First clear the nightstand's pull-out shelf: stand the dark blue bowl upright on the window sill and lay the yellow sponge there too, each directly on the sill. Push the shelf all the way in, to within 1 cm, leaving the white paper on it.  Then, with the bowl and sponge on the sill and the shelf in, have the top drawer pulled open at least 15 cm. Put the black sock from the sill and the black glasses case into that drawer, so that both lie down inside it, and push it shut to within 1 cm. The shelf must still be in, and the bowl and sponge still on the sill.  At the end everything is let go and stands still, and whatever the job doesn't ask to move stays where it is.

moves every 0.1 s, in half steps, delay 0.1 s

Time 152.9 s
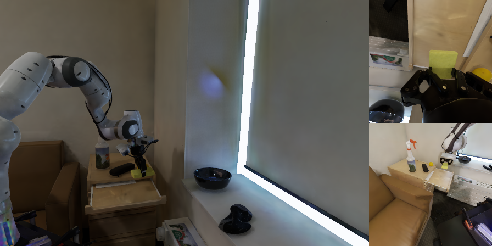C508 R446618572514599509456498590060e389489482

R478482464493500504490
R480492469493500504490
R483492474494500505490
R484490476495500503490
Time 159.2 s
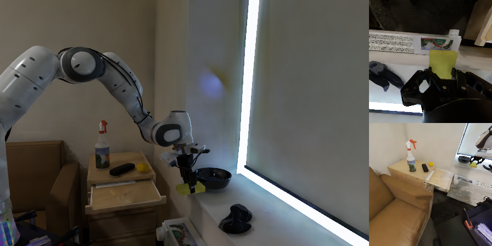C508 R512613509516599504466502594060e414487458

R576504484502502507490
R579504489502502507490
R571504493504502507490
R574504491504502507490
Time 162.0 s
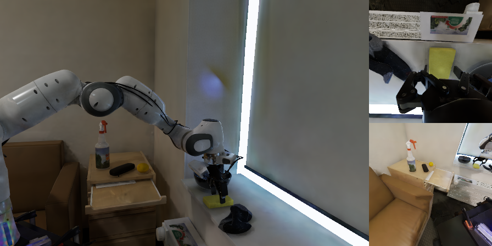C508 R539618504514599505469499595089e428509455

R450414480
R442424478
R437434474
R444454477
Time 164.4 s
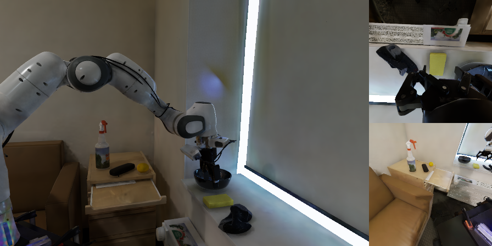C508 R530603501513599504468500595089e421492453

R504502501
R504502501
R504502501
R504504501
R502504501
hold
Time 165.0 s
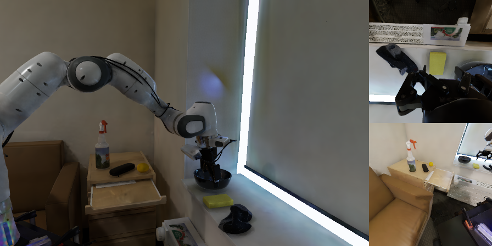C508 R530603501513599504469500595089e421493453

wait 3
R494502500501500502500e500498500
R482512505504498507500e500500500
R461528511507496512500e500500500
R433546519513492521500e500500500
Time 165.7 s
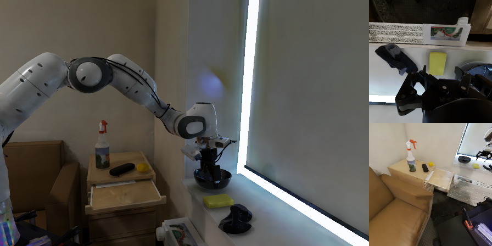C508 R530605501513599504469500595089e421493454

R403562531520488529500e498498499
R375572539526486537500e496494499
R355576543531484541500e497492497
R339576549537482543500e495490496
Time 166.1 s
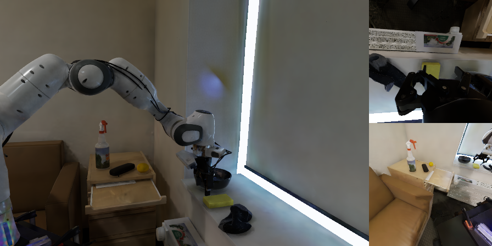C508 R517615506498599514466486593089e422495454

R327572553541482542500e495488494
R317564557548484542500e495488494
R310556559550486541500e494486492
R310544559553490537500e494484492
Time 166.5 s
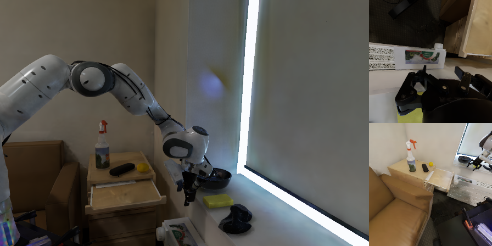C508 R493628515476592532465461585089e422495455

R315532558557494532500e495484490
R322522556556498528500e495484490
R332512551556502523500e495484488
R344504546553508518500e495484488
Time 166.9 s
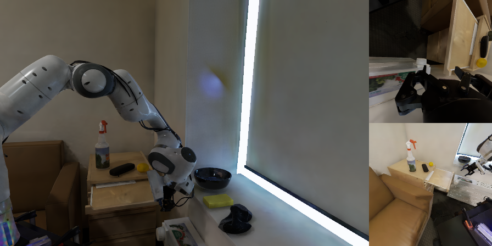C508 R467635525462576553472436571089e422496456

R358496540550512513500e495484488
R374492535548516508500e496484486
R389488527542518505500e498484487
R404488521537520501500e498484487
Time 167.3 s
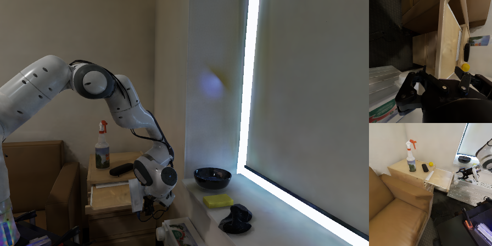C508 R448638532461560570480420557089e422496456

R419486513530520499500e498484487
R433486509526520497500e498484487
R446486504520518496500e498484487
R460484500516514495500e498484487
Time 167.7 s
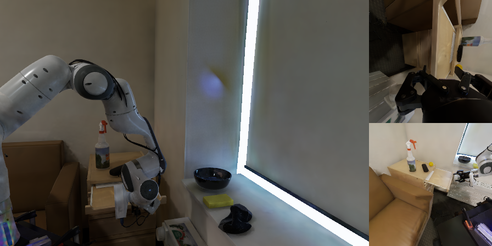C508 R437639535467551580485414549089e422496456

R474484496512512495500e498484487
R485482495509508497500e498486487
R491480495507506496500
R494480494507506496500
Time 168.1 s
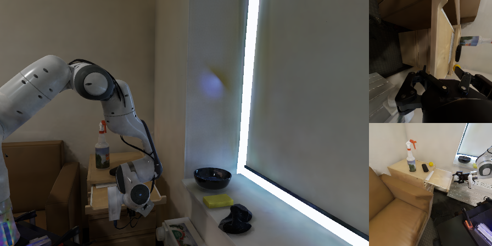C508 R435639535470549582486413547089e422496456

R495480494507506498500
R494480494507506498500
R494482494505504497500
R495484494
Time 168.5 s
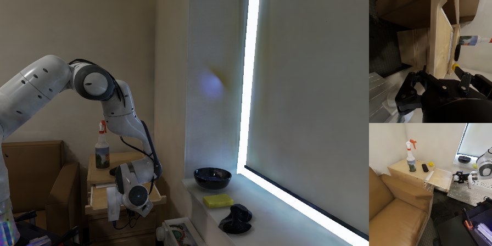C508 R434638535472547584486412545089e422495455

R497488497
R498492499
R499496502
hold
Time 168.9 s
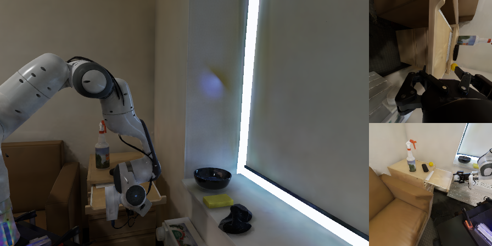C508 R434636534473547584485412544089e421494454

R500504500
R500506500
R500506500
R500506500
R502506501
R502506501
R502506501
R500506500
R502506501
R502506501
R502506501
R502506501
R502504501
R504504501
R503502503
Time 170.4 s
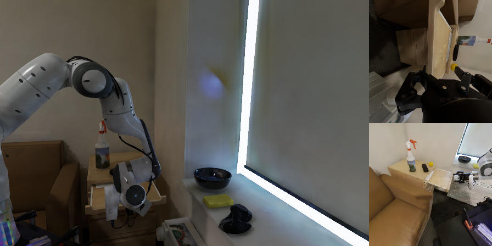C508 R434636534473547584485412544089e421494454

hold
hold
hold
hold
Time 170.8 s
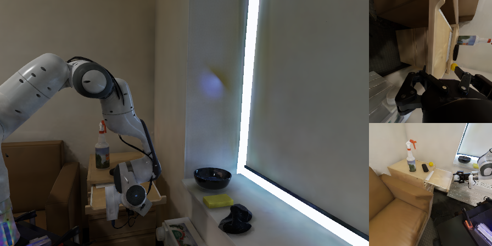C508 R434637534473547584485412544089e421494455

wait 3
R494502519
R488506540
R484508552
R482508557
R482508557501502502500
R485506556
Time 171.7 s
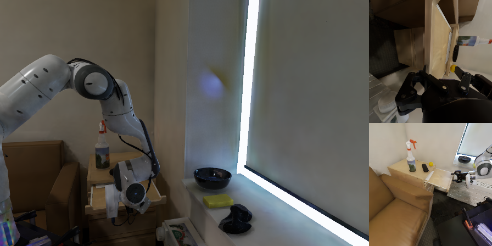C508 R432637541472546584485411544089e420495458

R483502568513504506500
R479500583520502508500
R480500580523502507500
R477498589529502509500
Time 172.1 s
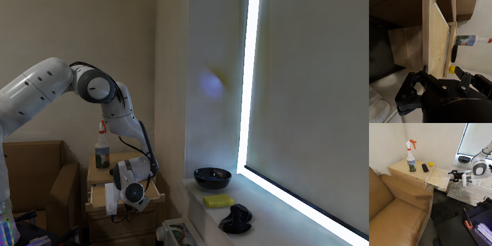C508 R428637551471541586488409539089e421500461

R475496595533502508500
R473494601537502509500
R480494580531502507500
R480494584531502507500
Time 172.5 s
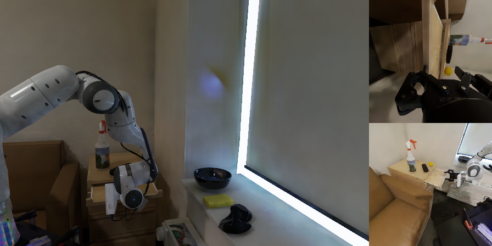C508 R424637562469528591493404528089e423508463

R481490588534502506500
R480486599537504507500
R485488581532504506500
R484488585532504506500
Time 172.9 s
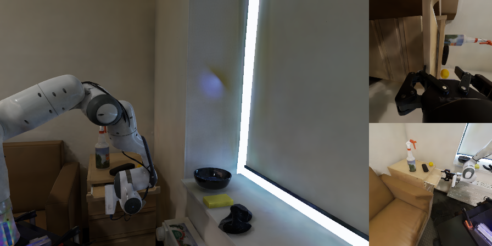C508 R420637573468516593497401515089e424517466

R486488588532504506500
R485486590532504506500
R492486573526504504500
R494488567524504503500
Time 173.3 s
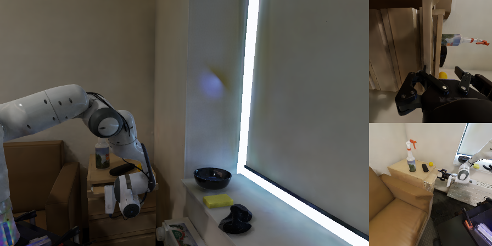C508 R416637583467504594501400505089e424527469

R497486558522506503500
R500486554522506503500
R504486541518506501500
R505486537515506500500
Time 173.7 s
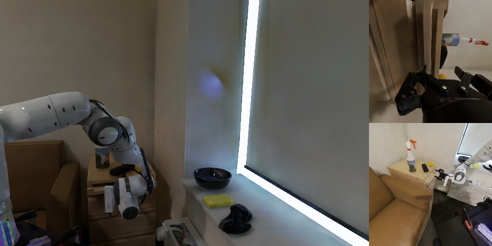C508 R414637590467498594502400499089e423533472

R506484533513506500500
R505482531511504499500
R505482531509504499500
R503482530508504500500
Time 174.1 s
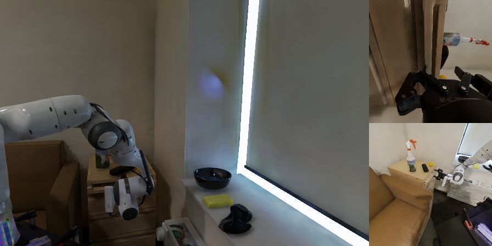C508 R413638593467496594502400497089e422536473

R503482530508504500500
R503482530506504500500
R504484526506504500500
R506484521506504502500
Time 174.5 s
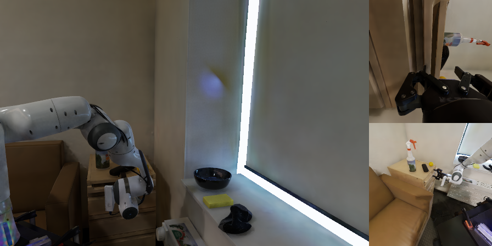C508 R413637595467495594502400496089e421537474

R510486516504504501500
R510486514504506501500
R511486512504506501500
R511486512504504501500
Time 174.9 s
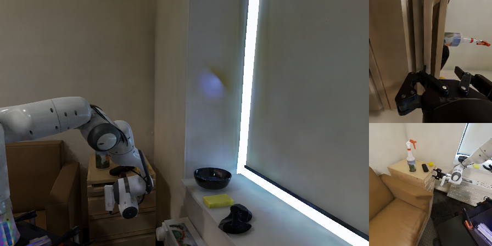C508 R413637596468495594502400495089e420537474

R508488509
R508490509
R506490508
R506490508
R504490507
R508498494
R512504483
R512520481
R513536477
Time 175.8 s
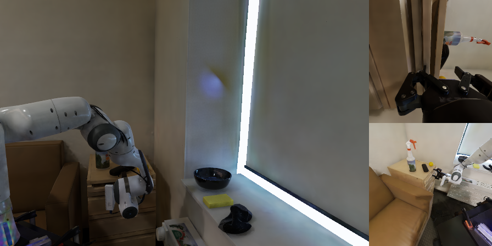C508 R414637596469495595502400495089e420539474

R510546480
R505546483
R502540486
R499528489505498497500
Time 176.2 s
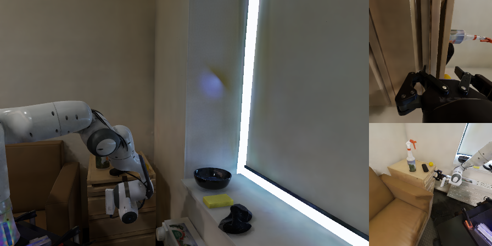C508 R415644595471495596504400496089e420543474

R497520495505496497500
R494514500505496497500e483518514
R491512503506494495500e480516519
R489508509503494497500
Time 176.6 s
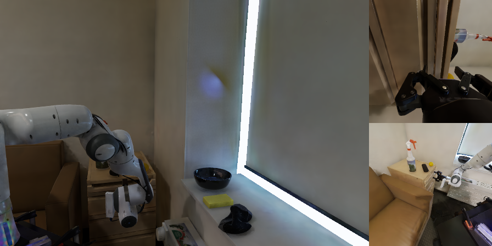C508 R415647595471494596503400495089e419546474

R490504512
R493500510
R497500503
hold
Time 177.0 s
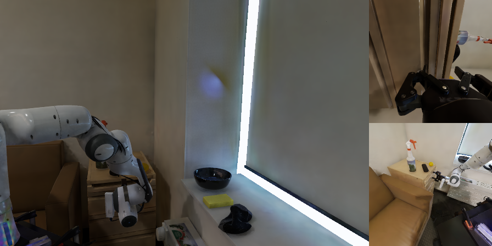C508 R413647598470494595502400494089e417547476

R502504492
R502504492
R502502494
hold
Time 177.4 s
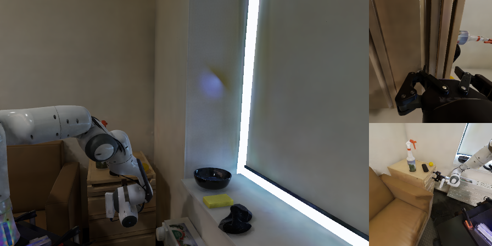C508 R414647597469494595502400494089e417548476

hold
hold
hold
hold
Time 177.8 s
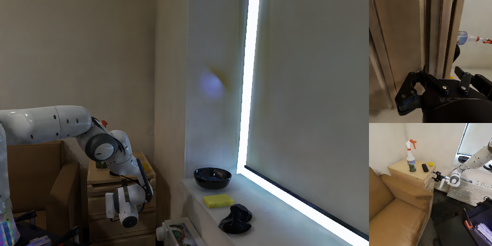C508 R414647597469494595502400494089e416548477

R499500504
R497500510
R495500515
R494500519
R495498517
R497498516
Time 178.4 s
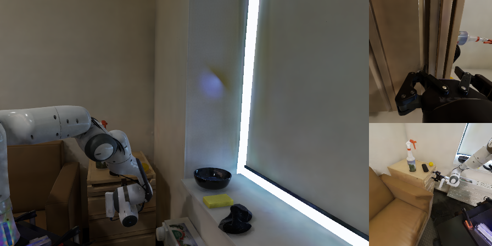C508 R413647599469493595503400493089e416548478

R498494512e490492512
R501490509e490488512
R500480506
R499466504
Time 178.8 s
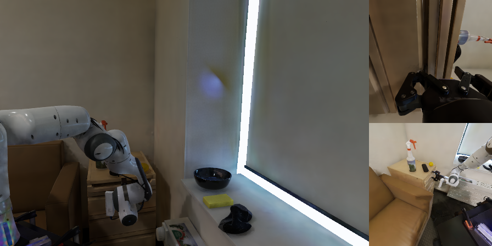C508 R413646601470492595503400493089e414548479

R499456502
R498446499
R494440498
R495428496
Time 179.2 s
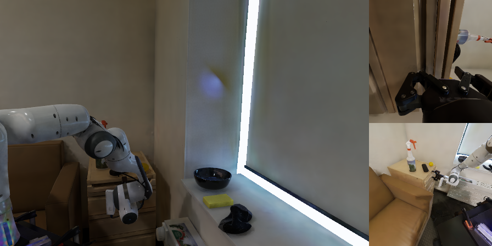C508 R413645601470494595502400494089e414546479

R498426485
R501426475
R505426462
R508424452506498502500
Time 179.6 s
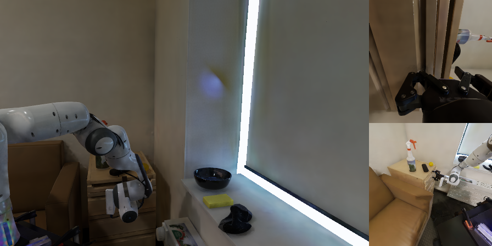C508 R414645599470497595502400497089e415543479

R515424431508498500500
R521424412510498501500
R520424416511498499500
R522424406511496499500
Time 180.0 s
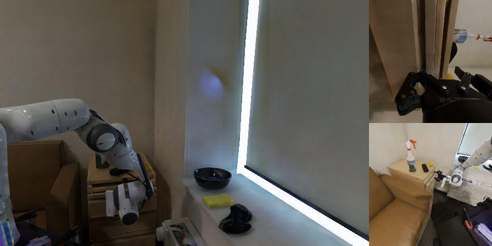C508 R417645591471498596503400498089e418540476

R522424402511496499500
R518424414511496499500
R519422410511496499500
R521422406511496497500
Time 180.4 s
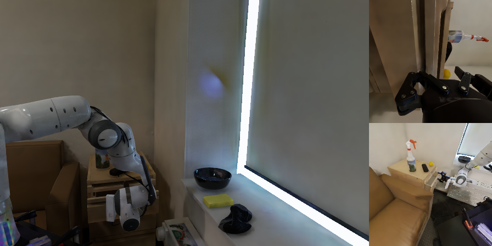C508 R421645580471498596503400499089e422537472

R517422417511496497500
R519422410511496497500
R521422406511496497500
R518422415511496497500
